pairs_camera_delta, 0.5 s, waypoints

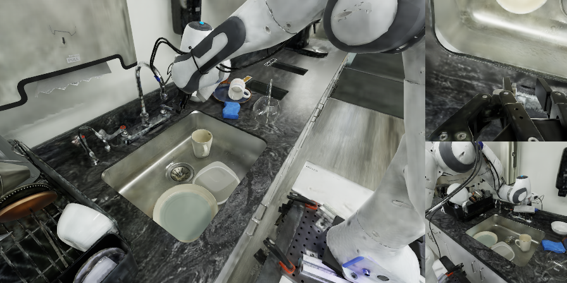R -131 -137 843, -28 55 79, -42 67 -61, 33. Camera 542, 7 -75 -66

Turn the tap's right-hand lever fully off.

position x=-3 y=-4 z=+0 rotation rx=+0.3 ry=+0.6 rz=+2.3 grip=-1
